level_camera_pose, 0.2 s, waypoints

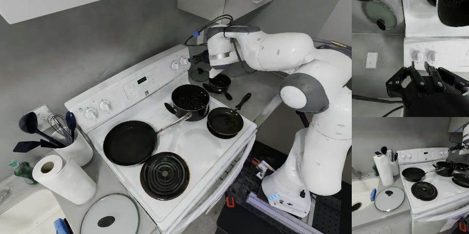R 96 580 926, -61 50 61, -71 0 -70, 39. Camera 832, 0 77 64, 100 0 0
R524645481439550561429500430039

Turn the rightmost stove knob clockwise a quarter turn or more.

R524645481439550561429500430040
